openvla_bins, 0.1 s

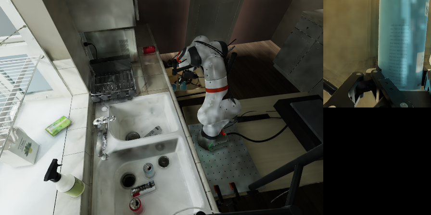R 194 -200 1508, -19 74 64, -97 -6 -22, 52. Camera 900, 0 -62 -78

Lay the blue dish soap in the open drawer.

128 128 128 128 128 128 36
